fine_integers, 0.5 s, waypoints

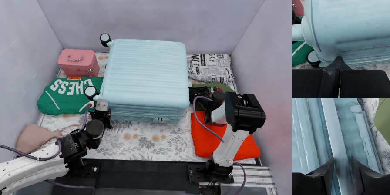R 417 -220 79, 84 49 -22, -23 -5 -97, 32. L 230 167 171, 96 -14 -23, -15 -99 -1, 0. Camera -97 -3 847, 51 0 -86, 3 -100 1
41742,-22028,7893,-15654,9802,-6927,3209,23046,16669,17126,23986,-1953,18902,0

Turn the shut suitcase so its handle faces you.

37517,-20694,7233,-15138,12655,-7168,0,26597,18929,18253,22159,-3207,19283,0
